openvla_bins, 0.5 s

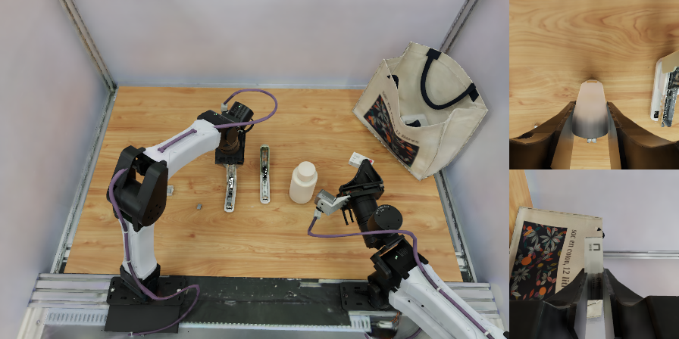R 270 -7 854, -20 -84 50, 0 -51 -86, 15. L -70 -19 1026, 2 15 99, 100 5 -3, 29. Camera 970, -1 -50 -86

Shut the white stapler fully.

128 128 128 128 128 128 32 128 143 119 183 130 126 49
